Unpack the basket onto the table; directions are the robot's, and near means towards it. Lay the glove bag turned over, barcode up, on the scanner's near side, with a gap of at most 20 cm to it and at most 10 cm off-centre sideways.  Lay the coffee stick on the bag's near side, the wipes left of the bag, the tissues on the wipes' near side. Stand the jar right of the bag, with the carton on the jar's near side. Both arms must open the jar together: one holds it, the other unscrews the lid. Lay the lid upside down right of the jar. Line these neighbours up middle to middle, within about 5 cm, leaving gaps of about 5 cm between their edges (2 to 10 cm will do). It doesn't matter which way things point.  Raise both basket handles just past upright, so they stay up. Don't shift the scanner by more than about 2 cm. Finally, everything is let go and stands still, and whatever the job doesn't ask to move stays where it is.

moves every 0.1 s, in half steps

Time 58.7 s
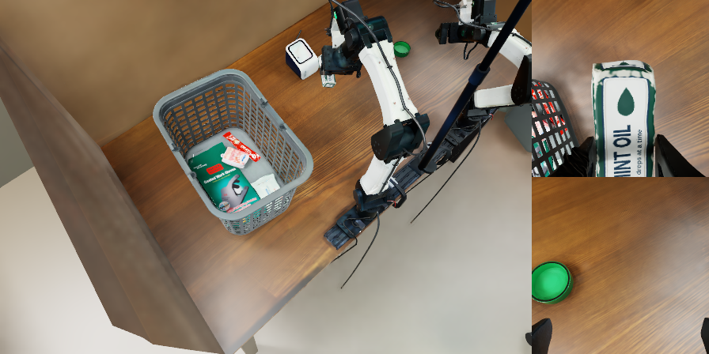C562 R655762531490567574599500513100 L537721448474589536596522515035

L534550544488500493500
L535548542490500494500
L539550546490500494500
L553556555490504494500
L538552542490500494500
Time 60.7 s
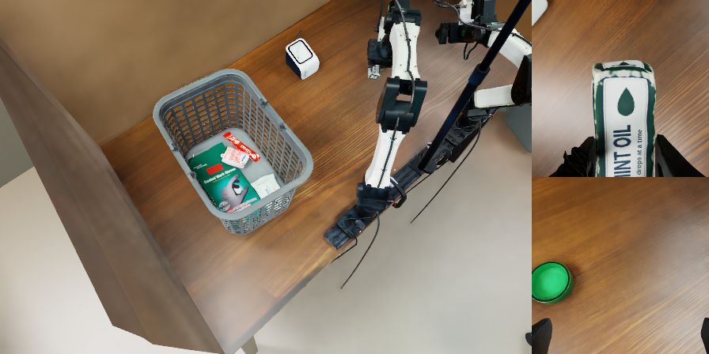C562 R655762531490567574599500513100 L580748478491595530599513491035

L553548539495504493500
L550550537495502493500
L553550542497502495500
L567556548497506495500
L553552537494504495500
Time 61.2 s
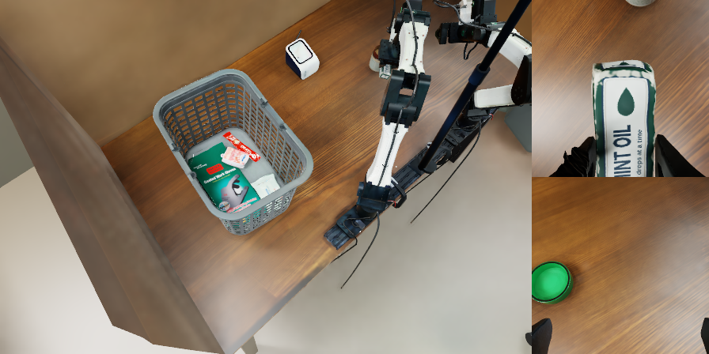C562 R655762531490567574599500513100 L590755484494595530598510486035

L551554535495504493500
L553554539498504493500
L565560544498506493500
L552556531494504495500
L552560531494504495500
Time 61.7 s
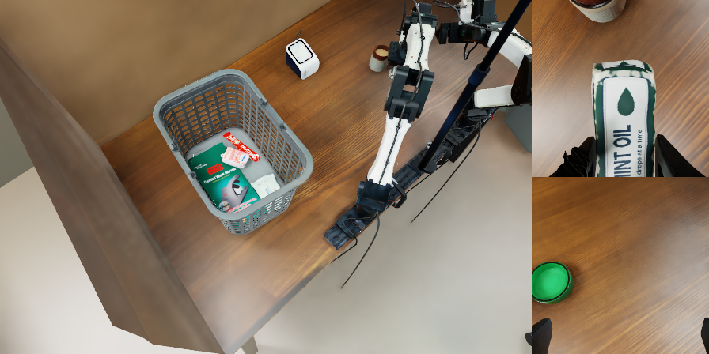C562 R655762531490567574599500513100 L602763490499596529598507480035

L554560535497504495500
L563568540497506495500
L552562528494506495500
L551566527494506495500
L551568533495506493500
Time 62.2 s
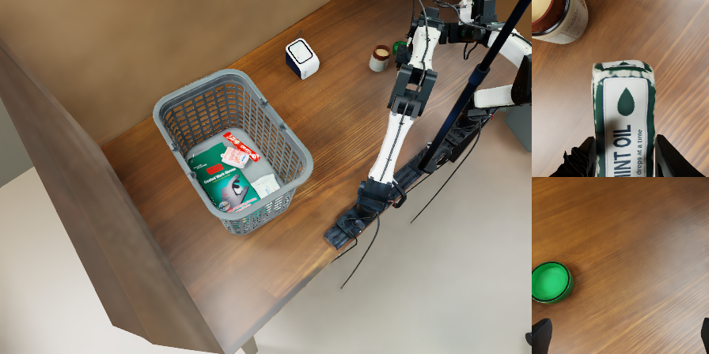C562 R655762531490567574599500513100 L612772496503596528597505474035

L558576536497510495500
L547570524494508495500
L538576517493508496500
L528572516495506496500
L524572518497506497500
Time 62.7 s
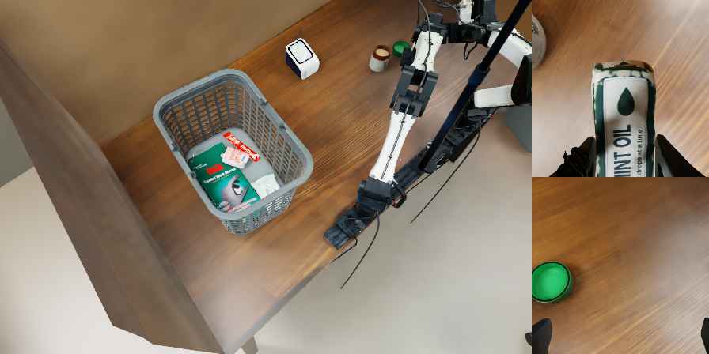C562 R655762531490567574599500513100 L620780500506596528596502471035

L519572508493506499500
L513564500492506501500
L510560501494504500500
L507556501494504500500
L501562493490502502500
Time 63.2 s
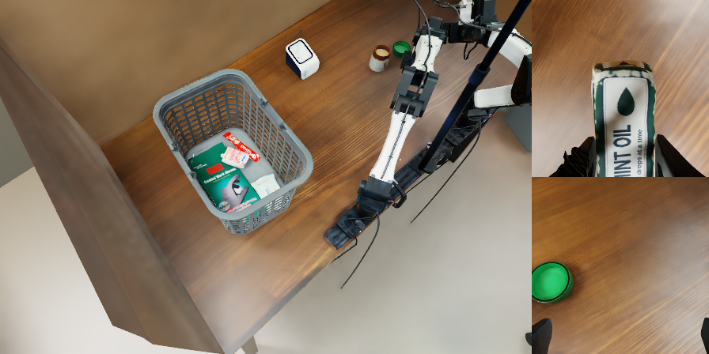C562 R655762531490567574599500513100 L622786503508595530595502469035

L501562490490502502500
L499568489490502502500
L498568487490502502500
L499560489490502502500
L501550490490502502500
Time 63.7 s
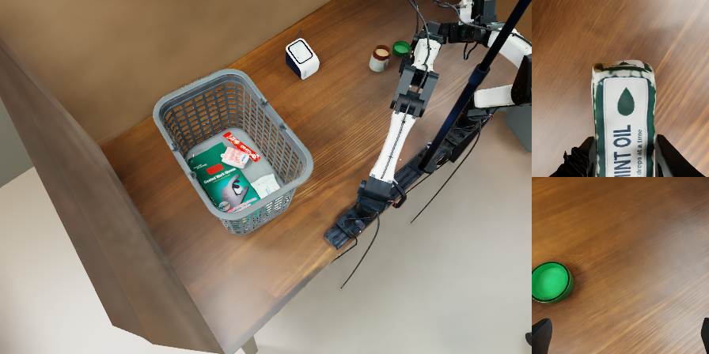C562 R655762531490567574599500513100 L622790502508595529595502469035

L499544492492502501527
L501542493492502501527
L499544492492502501514
L499542492490502502500
L498544490490502502500
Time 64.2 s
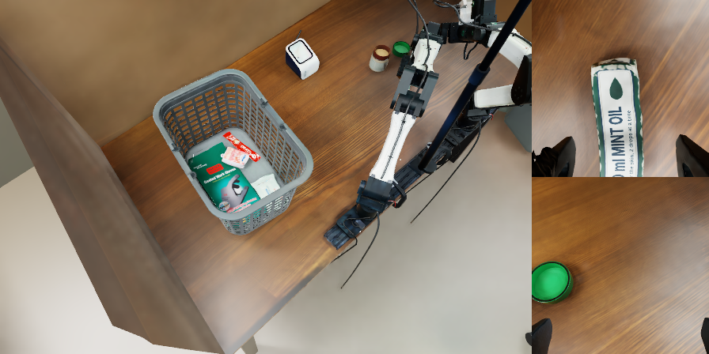C562 R655762531490567574599500513100 L623792502508595529595501469061

L498540490490502502500
L498526493494502500500
L497512497
L498504499
hold
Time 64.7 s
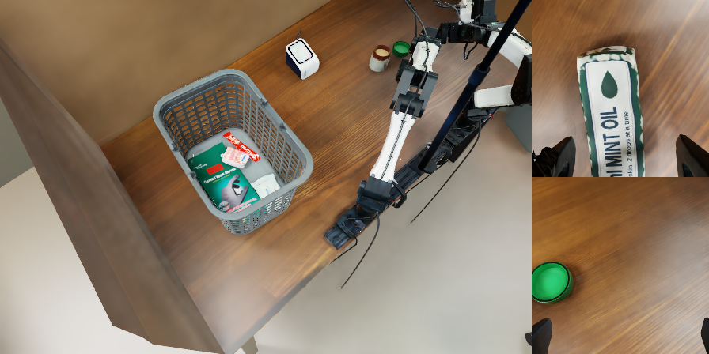C562 R655762531490567574599500513100 L623796501508596526595501468061

hold
L495464496
L495428490
L483388486504496501500
L474350494514492499500
L449330486518486500500
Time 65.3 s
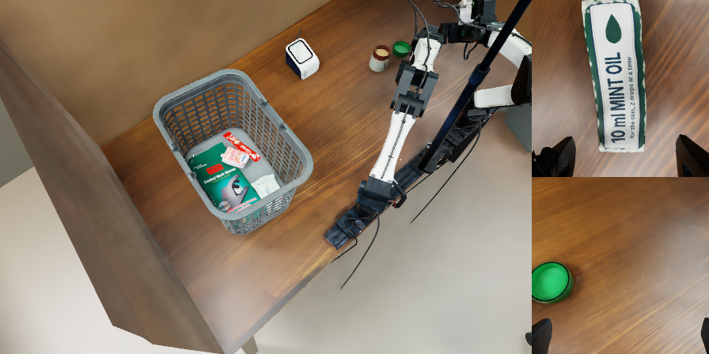C562 R655762531490567574599500513100 L620792494504599516595501467061

L463350500524488497500
L438360490521484500500
L411386469512480505500
L390390454509476508500
L380382453512476507509
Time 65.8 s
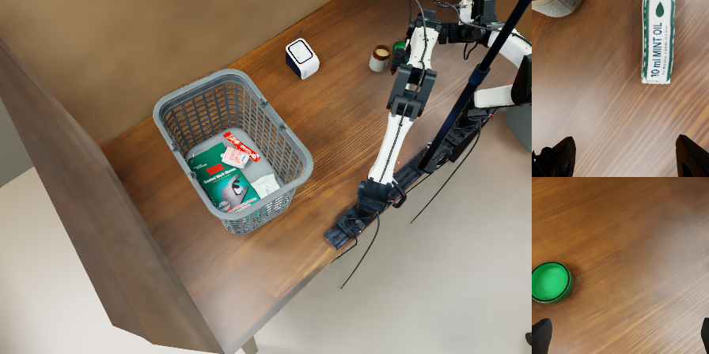C562 R655762531490567574599500513100 L607769488503597522597503475063

L379376451515476507509
L392392454515480507514
L407410458512484507511
L417424459509486508505
L438442468508490506500
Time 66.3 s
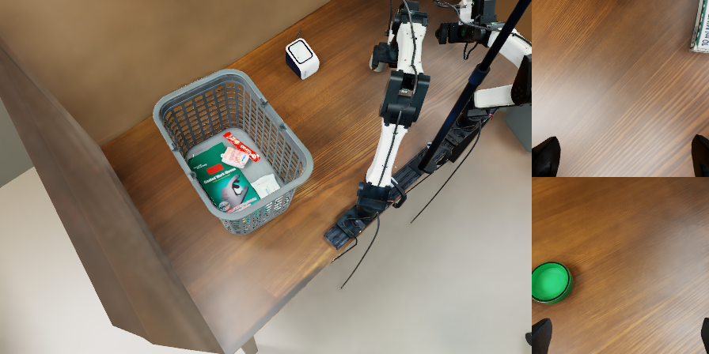C562 R655762531490567574599500513100 L589755480497597526599506486080

L436440467509490508500
L432436463509490508500
L420430456511490509500
L435436466512492507500
L434438463512492507500
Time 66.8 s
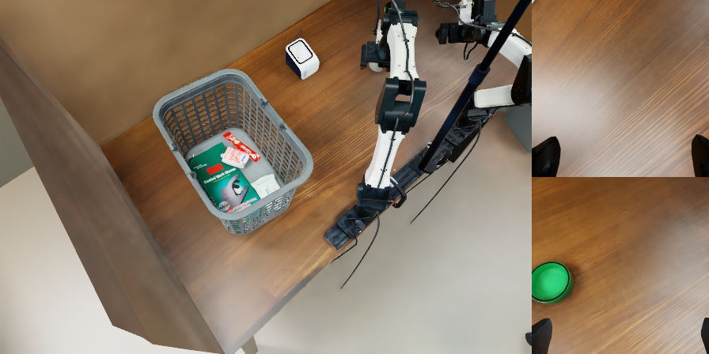C562 R655762531490567574599500513100 L577748475494596527599509492080

L431442458509492508500
L420438449508490509500
L437442460509492508500
L438442458511492509500
L435446453509490508500
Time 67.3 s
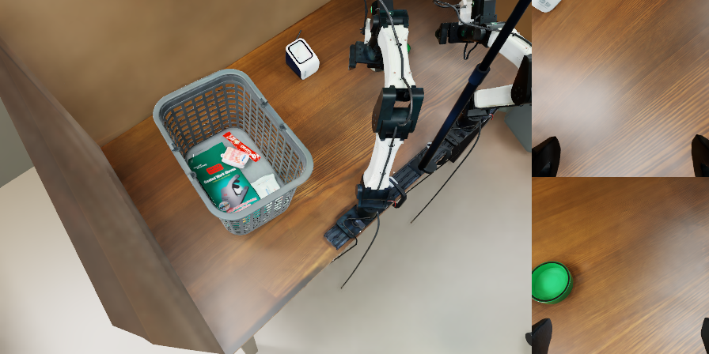C562 R655762531490567574599500513100 L567742469491595529599511497080

L423444446508488509500
L440448457509492508500
L441448455509492511500
L438450450508492509500
L427446441509490511500
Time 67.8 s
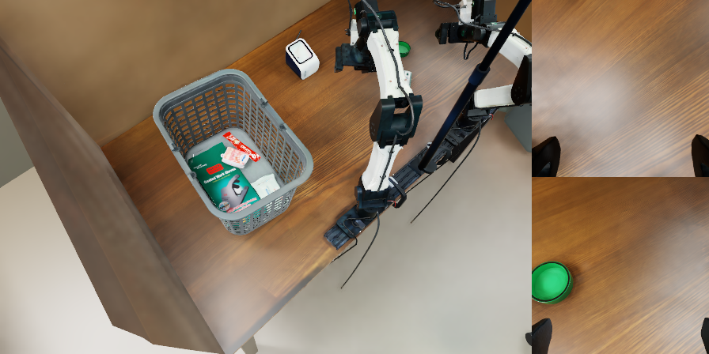C562 R655762531490567574599500513100 L554736462487595529599513503080

L442452451509492511500
L446452449508492509500
L441454445508492509500
L429450438509490511500
L449452449509494508500
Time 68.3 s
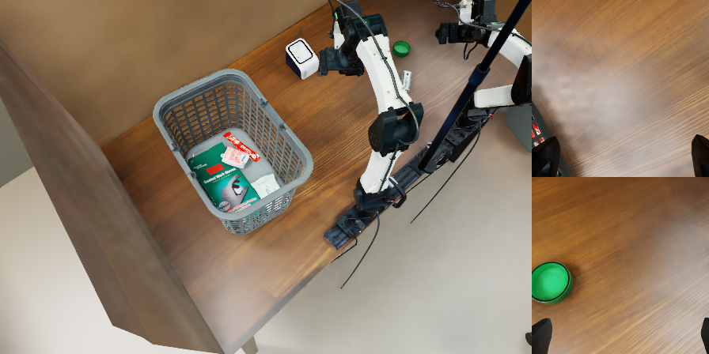C562 R655762531490567574599500513100 L540729452480593531598517512080

L453454447508494509500
L449456446508494509500
L438448440511490509500
L456450450511494509500
L458446451514494509500
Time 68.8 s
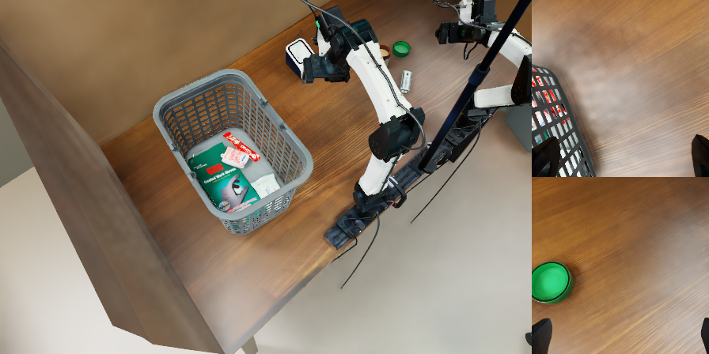C562 R655762531490567574599500513100 L528726443475592530596520519080

L454444449515494510500
L442438438515492513500
L462442452514496512500
L463444451514496512500
L459448447512494510500
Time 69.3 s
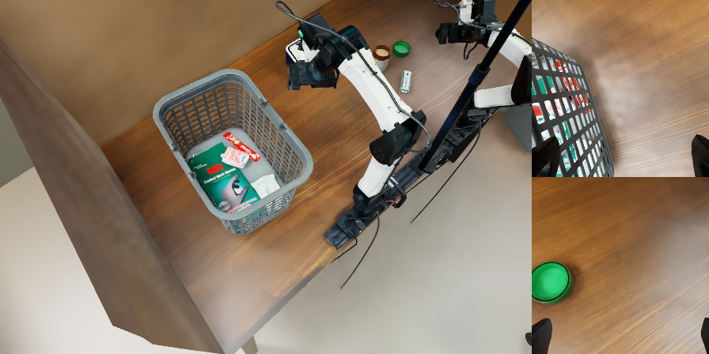C562 R655762531490567574599500513100 L516722434471590531594522526080

L446444436514492512500
L465448452512496513500
L468450452511496512500
L463452448511496512500
L451448437512492513500
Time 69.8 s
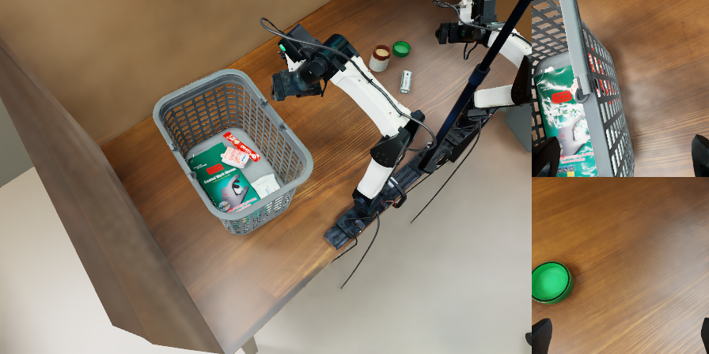C562 R655762531490567574599500513100 L506718424466588532591524533080

L466458453509496511500
L466464456509496511500
L460470451509496508500
L448472441508492506500
L461474459506496508500
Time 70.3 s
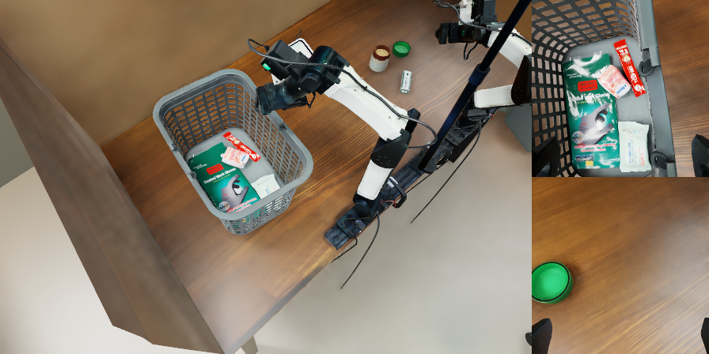C562 R655762531490567574599500513100 L494714411460586532587525542080

L467486459505496504500
L463490451505496504500
L452494439503492503500
L466492456503496503500
L475506461501498498500
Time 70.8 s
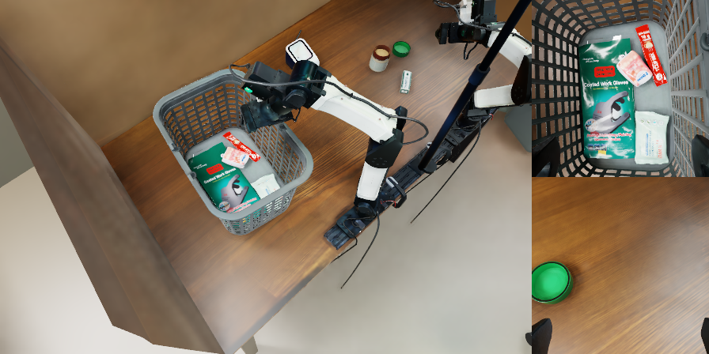C562 R655762531490567574599500513100 L486717401460587529585524547080

L481522458500496494500
L477536447498494490500
L485534462498496490500
L492546469496498486500
L500556472496498483500
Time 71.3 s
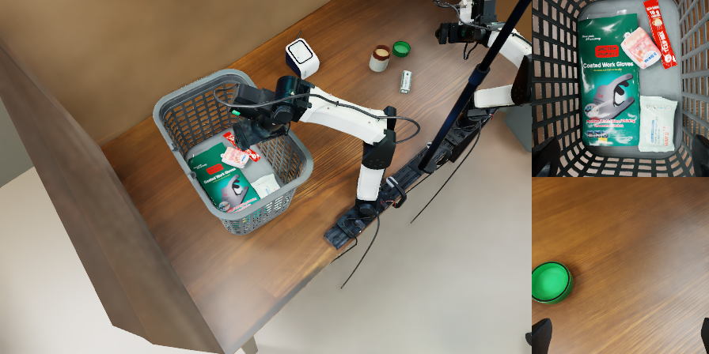C562 R655762531490567574599500513100 L483725392466591525585518550080

L500568466493496481500
L499552473496496486500
L505554475493496486500
L512560476492496485500
L518572473490494481500
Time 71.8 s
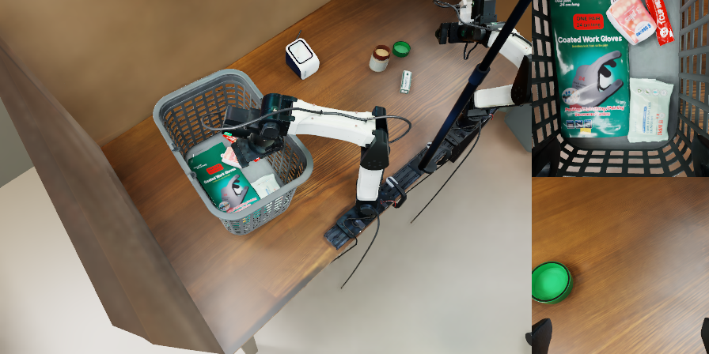C562 R655762531490567574599500513100 L484738388478595522586508551080

L512552476490496487500
L514554478489494488500
L517562480489494488500
L524572478489494483500
L520550483490494487500
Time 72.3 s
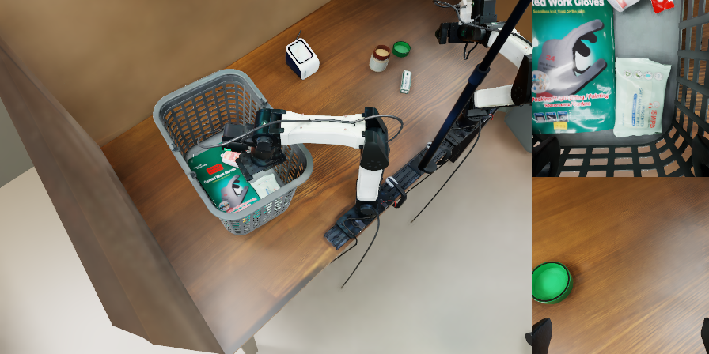C562 R655762531490567574599500513100 L488754385491598516586500551080

L513542485491494489500
L510540488491494492500
L512540489492494491500
L511534491492494491500
L508526491492494494500
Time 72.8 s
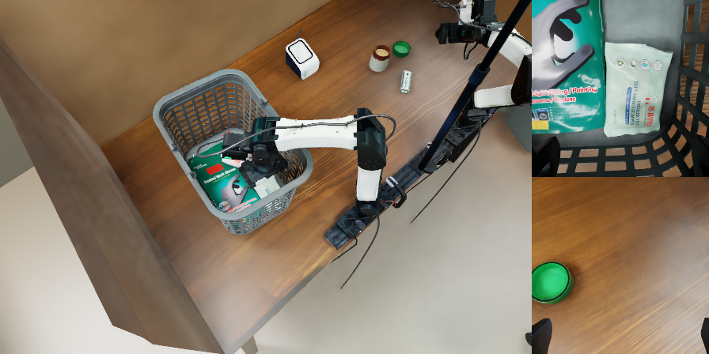C562 R655762531490567574599500513100 L491763384498599512585496552080

L506520492494494495500
L506518492495494496500
L505516494495494496500
L505516494495494496500
L504516495495494496500
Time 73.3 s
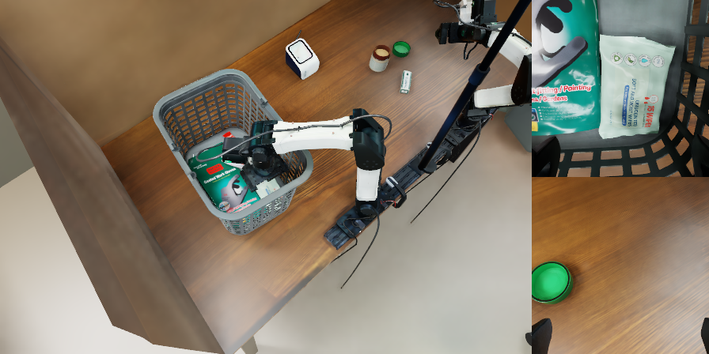C562 R655762531490567574599500513100 L492767383501599510585494553080

L502512494494494498500
L501506496496494499500
L501502496497496500500
hold
hold
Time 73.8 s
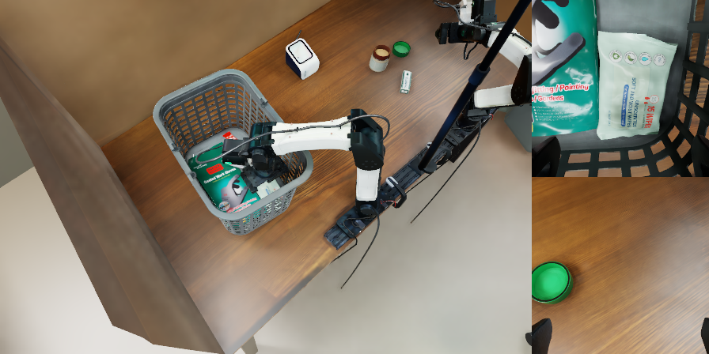C562 R655762531490567574599500513100 L492768383502600510584493553080

hold
hold
L504526495497496500500
L508554494
L516570490497498497500
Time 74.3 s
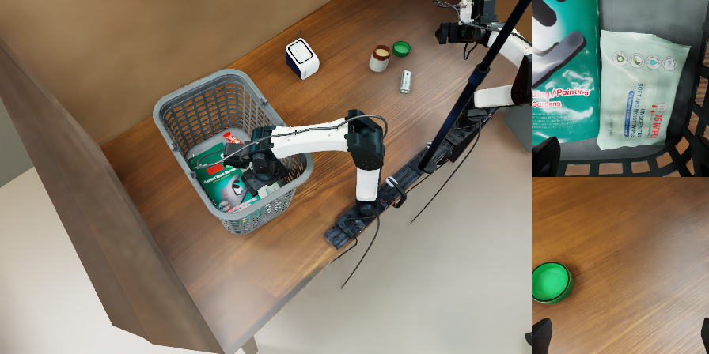C562 R655762531490567574599500513100 L492773382501600509583494555080

L519570490
L516558490496500499500
L516550493
L514540493
L514536493
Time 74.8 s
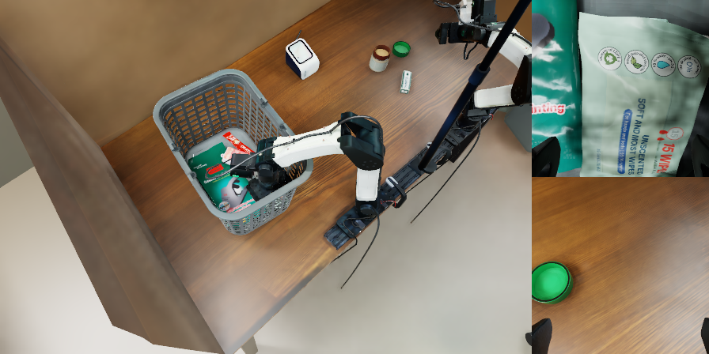C562 R655762531490567574599500513100 L495786381501600507584496555080

L510522495
L505512497
L505506497500500497494
L505506497500500497494
L503504497500500497488
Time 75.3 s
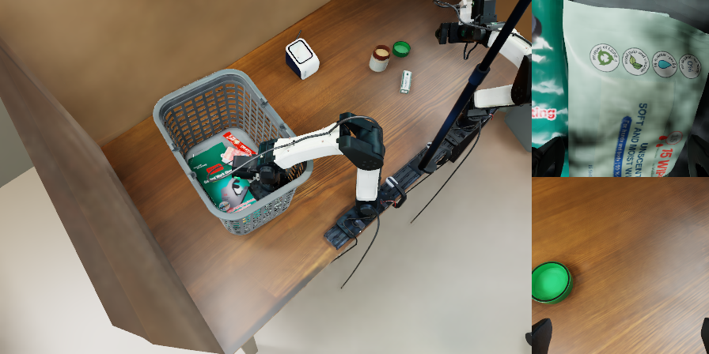C562 R655762531490567574599500513100 L496788381501600507584496555072

L503502497500500497488
L503502497500500497488
L501502498501500498488
L500502500501500498488
L500502500501500498488
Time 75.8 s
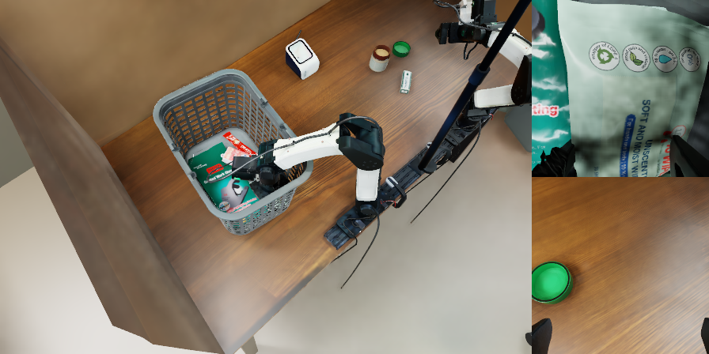C562 R655762531490567574599500513100 L496788381501600506583496555051

L502502501501500498488
L500502503501500498488
L500502503501500498488
L499502502500500500494
L499502502500500500494
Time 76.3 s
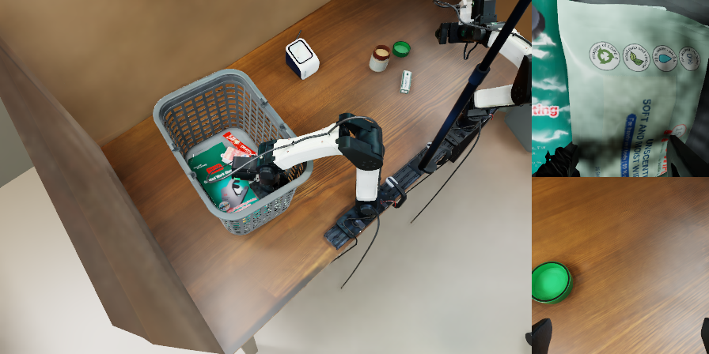C562 R655762531490567574599500513100 L496788381501600506583496555049

L500494503500500500494
L497486503501500498504
L493462505
L488438505
L475406508502500510500
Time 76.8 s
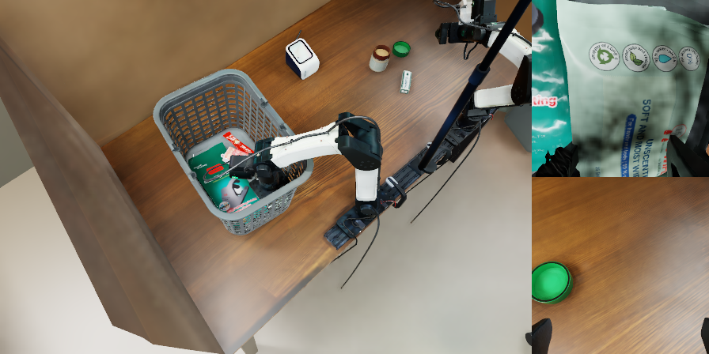C562 R655762531490567574599500513100 L497784381507600506583491555049

L463384510503500518500
L446360515508498531500
L439344517512496539500
L456378515513496534500
L474416512509496526500
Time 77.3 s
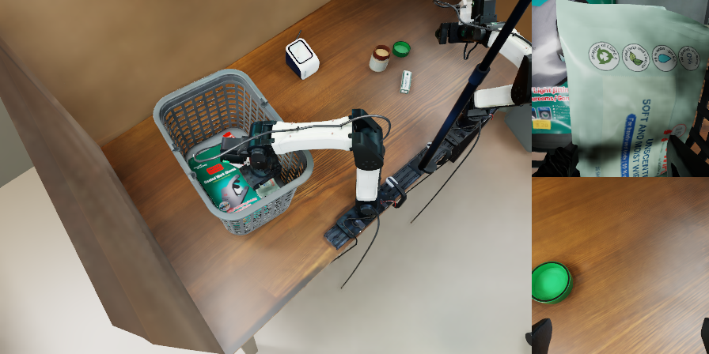C562 R655762531490567574599500513100 L489765382497599509583497556049

L492450509506498515500
L495460506504498514500
L492460506503498515500
L492460506503498515500
L493462505504498514500
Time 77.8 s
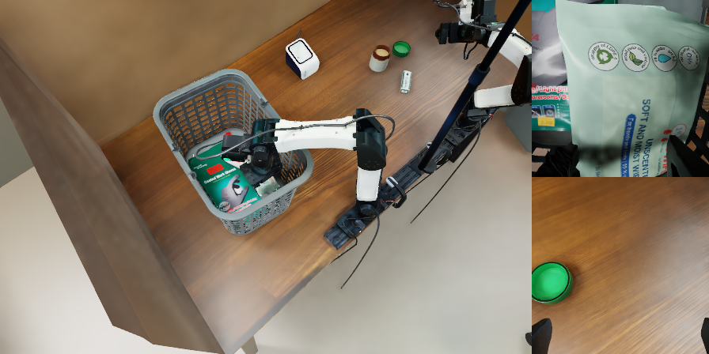C562 R655762531490567574599500513100 L489763382495599510583498556049

L496472502502500510500
L499488502
hold
hold
hold
L486456504505498510500
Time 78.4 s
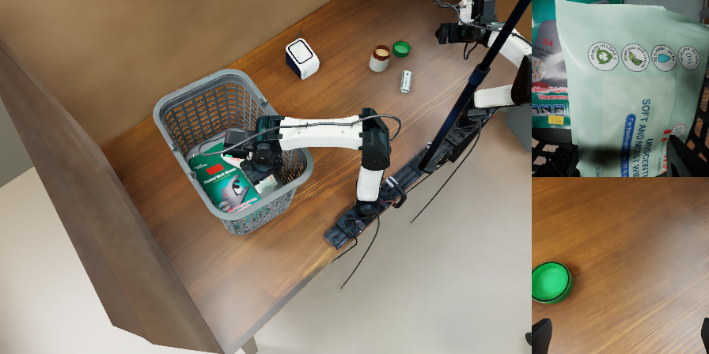C562 R655762531490567574599500513100 L488759383490599511582502557049

L473408511510498519500
L464372522514496530500
L468364528517496533500
L486366538517494533500
L498368548517494533500
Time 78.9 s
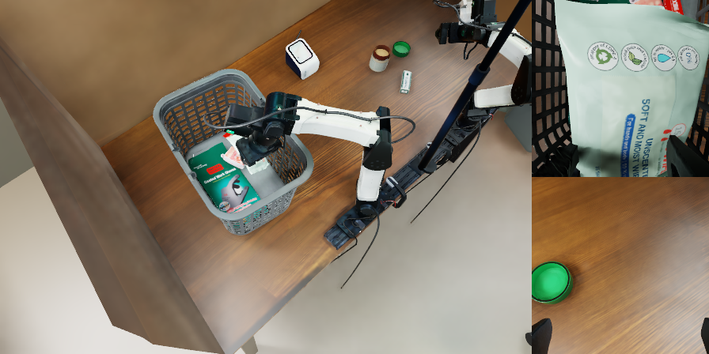C562 R655762531490567574599500513100 L483733387470594519580513559049

L515372560518494531500
L525376563520492530500
L545394574519492524500
L557412582519492518500
L562450573512490507500
